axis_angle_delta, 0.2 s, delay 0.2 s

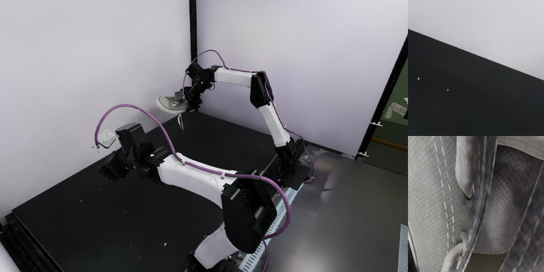R 560 -250 204, 61 16 -78, 79 -25 56, 67. L 375 290 289, 93 -8 -36, 8 -92 39, 87. Camera -208 594 740, 51 -67 -54, -80 -60 -1

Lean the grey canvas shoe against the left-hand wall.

right position: 7.2 10.9 3.4; rotation: 0.07 -0.73 0.68 33.8; gripper: 2.6
left position: 2.0 -5.9 1.9; rotation: -0.58 0.53 -0.62 30.6
